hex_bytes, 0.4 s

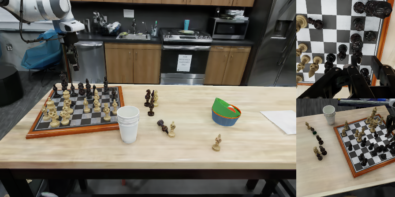R -333 310 829, 9 100 0, -23 2 97, 30. Camera 481, 1 49 87, 100 -3 0

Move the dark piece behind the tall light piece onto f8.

6FD7F289C804830850A7A
